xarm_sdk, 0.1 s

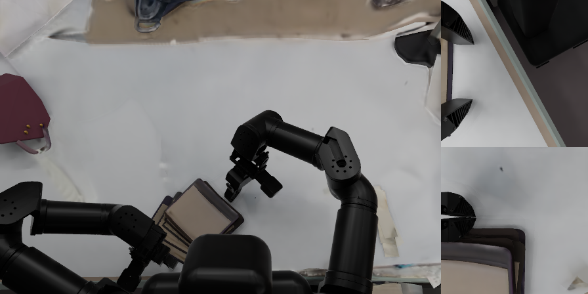R 381 -20 13, -27 28 -92, -65 65 38, 0. L 192 202 -1, 0 0 -100, 51 86 0, 76. Camera -18 -4 1198, 44 1 -90, -1 -100 -2
right.set_servo_cartesian([380.7, -19.8, 12.9, 157.4, 0.2, -135.2])
right.set_gripper_position(0)
left.set_servo_cartesian([192.2, 202.4, -1.0, -180.0, 0.1, 149.1])
left.set_gripper_position(685)

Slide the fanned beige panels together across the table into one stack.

right.set_servo_cartesian([372.4, -20.0, 13.7, 154.9, 0.2, -133.8])
left.set_servo_cartesian([192.2, 202.6, -1.1, -180.0, 0.0, 149.1])
left.set_gripper_position(677)
